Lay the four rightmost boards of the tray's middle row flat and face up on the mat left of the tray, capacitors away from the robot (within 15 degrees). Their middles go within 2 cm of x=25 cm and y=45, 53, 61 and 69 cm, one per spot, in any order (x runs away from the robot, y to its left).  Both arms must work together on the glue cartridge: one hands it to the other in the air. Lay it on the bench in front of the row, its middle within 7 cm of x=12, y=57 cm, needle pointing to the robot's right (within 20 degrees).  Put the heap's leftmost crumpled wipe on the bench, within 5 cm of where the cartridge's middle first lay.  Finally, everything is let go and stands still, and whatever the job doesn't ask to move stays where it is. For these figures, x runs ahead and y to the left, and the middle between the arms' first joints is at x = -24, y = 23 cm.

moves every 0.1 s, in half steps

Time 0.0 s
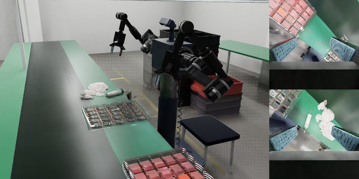C520 R458623811476596489416485552087 L542620578473596489414481548086

R497502500
R490504499501506498500 L498498496
R480510499506512500500 L498498496
R469518496507516501500
R458524493509522502500
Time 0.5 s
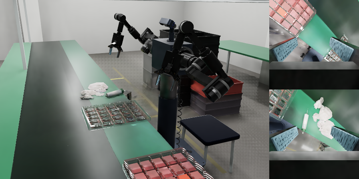C520 R453626811474597495421482558086 L542620578473596490414481548085

R451530492510524504500
R445538487510524506500
R441544480512526508500
R439550473512526511500
R437558463509522514500
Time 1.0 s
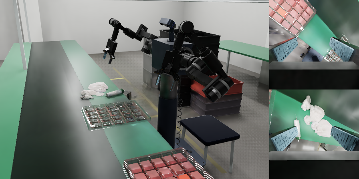C520 R436638805466593514442468575086 L542620578473596490414481548085

R439566452508520515500
R445572441505518515500
R451580428501514517500
R462586416496510517500
R475590404492506515500
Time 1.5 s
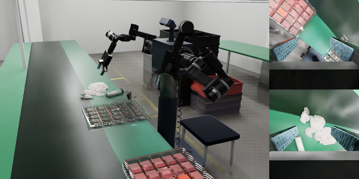C520 R422659785453586519461460583086 L542620578473596490414481548085

R489594394488506514500
R505598385485502511500
R522596381482500508500
R536592380478500504500
R547586382475498502500
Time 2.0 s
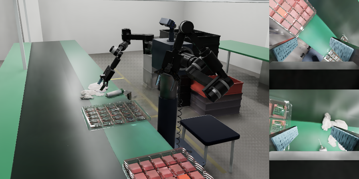C520 R426684752445584504467474591086 L542620578473596490414481548085

R558578388476498500500
R563568398479498497500
R563558409478498494500
R559546424481498494500
R550536440486500495500
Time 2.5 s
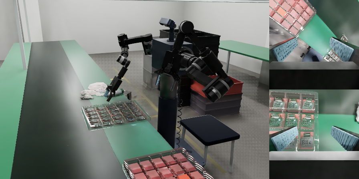C520 R442698728447584486465494594086 L542620578473596490414481548085

R537524458490500496500
R518514479495500496500
R503506497
R497502503
R496500505
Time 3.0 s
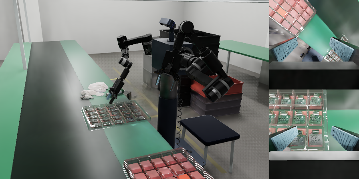C520 R447701722449584481465500594086 L542620578473596490414481548085

R495500506
R495502506
R495502506
R497500503
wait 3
R499502502500500500460
R499506502499500502460
R499506502499500502460
R499506502500498500477
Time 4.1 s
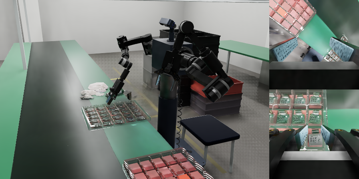C520 R447702722449584481465500594037 L542620578473596490414481548085

R499506502
R499504502
R499502502
R500504500
R500506500
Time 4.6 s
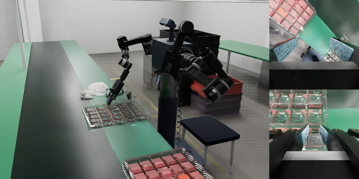C520 R447703722449584481465500594032 L542620578473596490414481548085

R499506502
R499504502
R500504500
R499504502
R499506502
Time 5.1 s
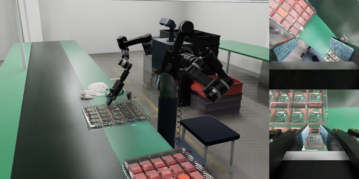C520 R447704722449584481465500594032 L542620578473596490414481548085

hold
hold
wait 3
R497500500500498500500
R496500499
R497504500
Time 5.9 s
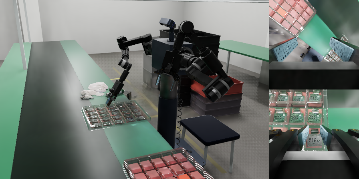C520 R446705722449584480464500593032 L542620578473596490414481548085

R499508502
R500506500
R500506500
R500508500
R500508500
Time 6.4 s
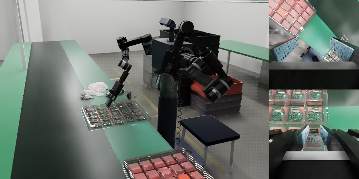C520 R446707722450584481464500593032 L542620578473596490414481548085

R501506498
R501504498
R500504500
R500504500
R500504500
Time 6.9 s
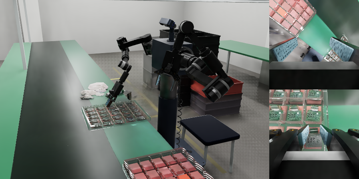C520 R446708723449584481464500593032 L542620578473596490414481548085

R500506500
R498506499
R498504499
R500504500
R500504500
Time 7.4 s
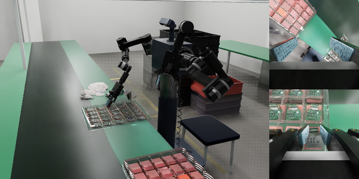C520 R446709723449584481464500593032 L542620578473596490414481548085

R500504500
R500506500
R500506500
hold
hold
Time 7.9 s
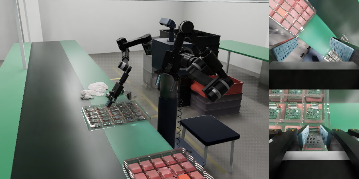C520 R446710723449584481464500593032 L542620578473596490414481548085

hold
hold
R500500500500498500488
R500500500500498500488
R500500500500500500490
R500500500500500500494
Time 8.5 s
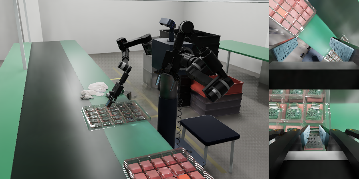C520 R446710722449584480464500593026 L542620578473596490414481548085

R500500500500500500494
R500500500500500500494
R500480500500500500504
R500460500
R508438485
R517422472
R529420448
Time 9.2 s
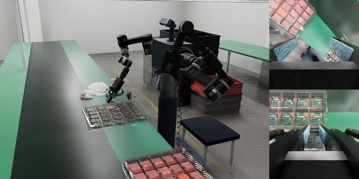C520 R448696719449584481464500593026 L542620578473596490414481548085

R539424434
R540432436
R535442445
R518468470
R505492491
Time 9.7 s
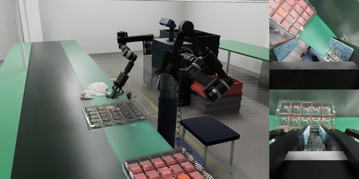C520 R457683706449584480463500593026 L542620578473596490414481548085

hold
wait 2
R501502496500498500500
R507508480503490497500
R517516459504482495500
R529524440504476495500
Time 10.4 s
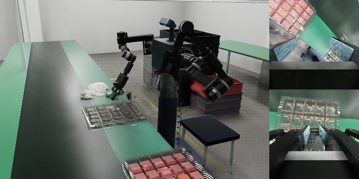C520 R458685700453585478455498589026 L542620578473596490414481548085

R539532425505470494500
R548534412504464493500
R556534403502460494500
R561534397501458496500
R571532392500456494500
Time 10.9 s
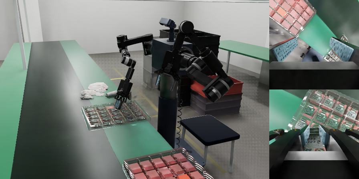C520 R472694675468588465425498566026 L542620578473596490414481548085

R575528393498456496500
R575524396496458499500
R576520401493460499500
R573514407493462499500
R567508418494466500500
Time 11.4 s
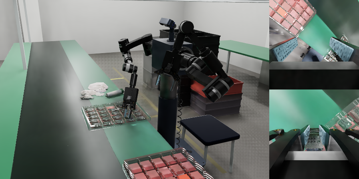C520 R489699650483587453406500535026 L542620578473596490414481548085

R561504431493472502500
R549504444493478502500
R536502459496484502500
R523500477497492500500
R511500491
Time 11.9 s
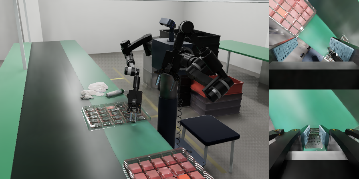C520 R500700637491584446401500517026 L542620578473596490414481548085

hold
hold
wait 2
R500508500
R500514500
R500520500
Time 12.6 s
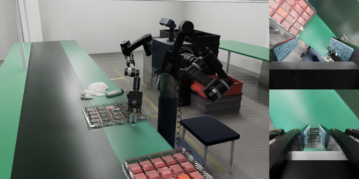C520 R501702637491584446401500517026 L542620578473596490414481548085

R500522500
R500522503
R502522501500500503500
R500520500
R500518500
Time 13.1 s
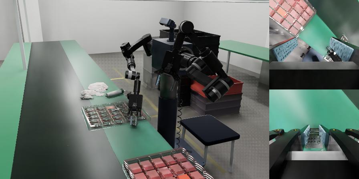C520 R501707637490584446401499516026 L542620578473596490414481548085

R500516500
R502512501
R503510500
R500510500
R500506500500500500514
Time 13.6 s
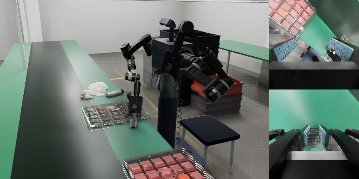C520 R501711637490584446401499517027 L542620578473596490414481548085

R500500500500500500509
R500500500500500500506
hold
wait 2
R500486500
R500472500
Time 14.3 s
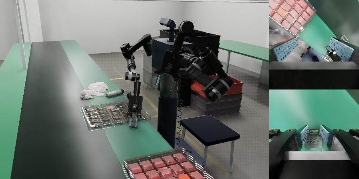C520 R501709637490584446401499516034 L542620578473596490414481548085

R495456509500500500540
R491446519500500500540
R480444538500500500535
R472444553500500500516
R474450551500500500505
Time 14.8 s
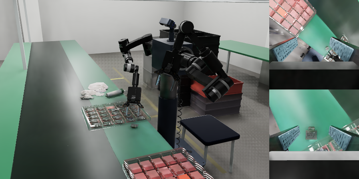C520 R498695645491584446401499515078 L542620578473596490414481548085

R476458546
R485478524
R492494506
hold
hold
R480508514504504501500
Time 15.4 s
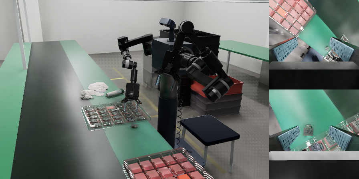C520 R495691650491584447401499516078 L542620578473596490414481548085

R426528557516514500500
R364548620530524499500
R321554681542534497500
R310548735549542492500
R327530774550544485500
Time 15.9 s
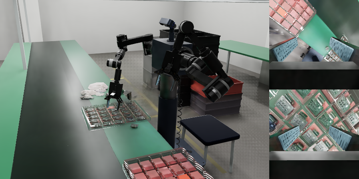C520 R455703696484597484409492541078 L542620578473596490414481548085

R363508797549546477500
R408484797545548470500
R453464772537544466500
R488450736529538464500
R511446688518532468500
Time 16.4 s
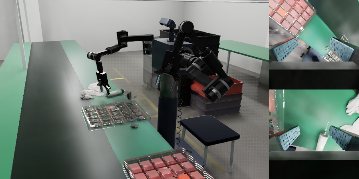C520 R438698763512597520427495569078 L542620578473596490414481548085

R517454632511524475500
R512472574506514484500
R505490525501506496500
R502498504
hold
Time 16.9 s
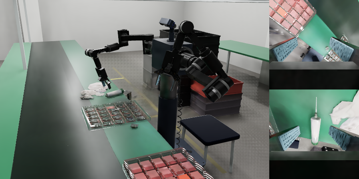C520 R441691782526594523435499576078 L542620578473596490414481548085

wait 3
L498502499
L488508495498494496500
L477514490494488492500
L465522488491486489500
L455534490491482486500
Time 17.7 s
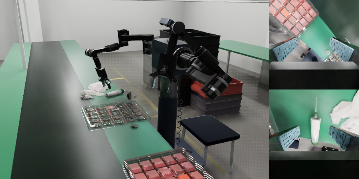C520 R441691782526594523435499576078 L536624576480596483409488540085

L444544494488482484500
L435556499485482484500
L426570509484484488500
L421584524482486490500
L421598542484488491500
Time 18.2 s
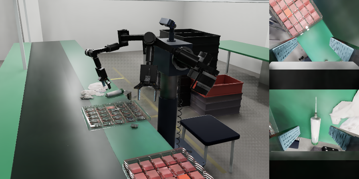C520 R441691782526594523435499576078 L517642578495594467403503523085

L422612562487494494500
L429624579488496495500
L439630598493498496500
L451632614497500500500
L466630624
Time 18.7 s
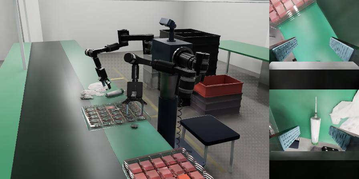C520 R441691782526594523435499576078 L502672599498592460402505517085

L481620632504504501500
L493608629507504504500
L502590619507502504500
L508570603507502501500
L509550577507502501500
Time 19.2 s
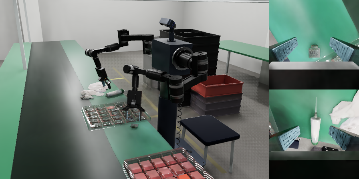C520 R441691782526594523435499576078 L500700633495594466402502518085

L506528545
L502510515
L500502503
hold
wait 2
L500516500
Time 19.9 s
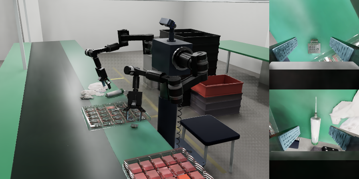C520 R441691782526594523435499576078 L501703637495594467402501518085

L498542499500498500500
L498546499
L500522500
L502504501
hold
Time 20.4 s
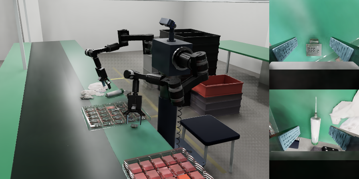C520 R441691782526594523435499576078 L501709637495594467402501517085

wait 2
L500504500500498500460
L500506500500498500460
L499506502500500500470
L499508502500500500490
L500508500500500500507
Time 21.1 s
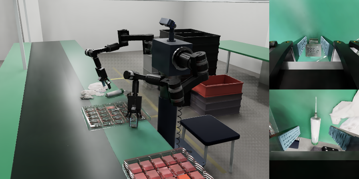C520 R441691782526594523435499576078 L500711637496594466401501517043

L500506500
L500502500500498500475
L500502500500498500475
L500500500500500500484
L500500500500500500494
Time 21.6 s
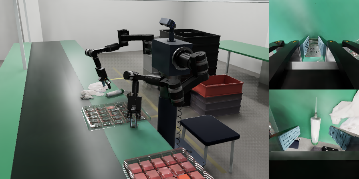C520 R441691782526594523435499576078 L500711637496594466401501516026

L500500500500500500494
L500500500500500500494
L500480500500500500504
L500460500
L497438479
L495420461
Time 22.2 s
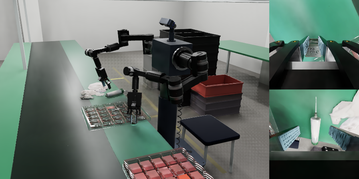C520 R441691782526594523435499576078 L500701635496594467401501516026

L491428444
L490442435
L496470462
L498492490
hold
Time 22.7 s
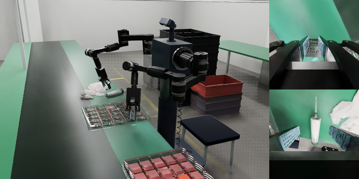C520 R441691782526594523435499576078 L499691624496594466401501515026

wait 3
L498504496501504498500
L497508492503510497500
L492512488505512497500
L490516481507514498500
L491518476508516497500
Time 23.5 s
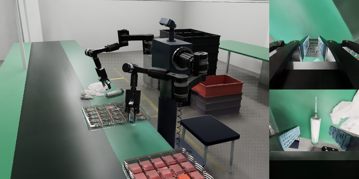C520 R441691782526594523435499576078 L497694622494596471404503528026

L490520472507518495500
L488520468508522497500
L486522464510524498500
L486522458508524499500
L487522454507526501500
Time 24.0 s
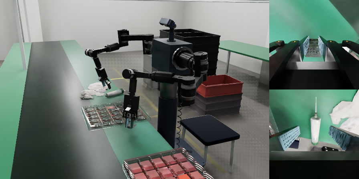C520 R441691782526594523435499576078 L493700613491598481414502550026

L487520451507528501500
L488520447506528502500
L489520443505526504500
L492516440502526504500
L493514438500528506500
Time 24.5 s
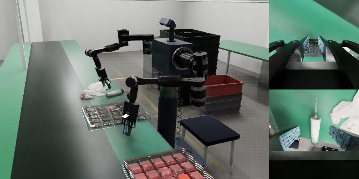C520 R441691782526594523435499576078 L489705600484598488430498571026

L496514435499526507500
L498512435496524507500
L501508435495524506500
L503506436495522506500
L502506440495520506500
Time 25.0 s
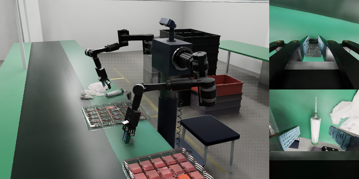C520 R441691782526594523435499576078 L488707583475596490451497587026

L503504444495518506500
L507502450495516506500
L507500456493512505500
L506500466495510503500
L504500477496508502500
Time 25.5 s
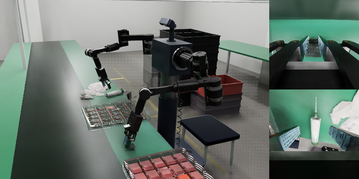C520 R441691782526594523435499576078 L489708571469594489465500594026

L502500486
L501500493
hold
hold
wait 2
L500504500
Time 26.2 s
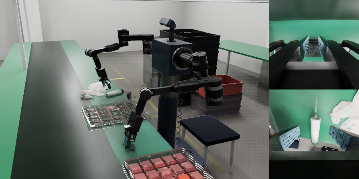C520 R441691782526594523435499576078 L490708570468594488466500594026

L500510500
L500510500
L500510500
L500510500
L500510503
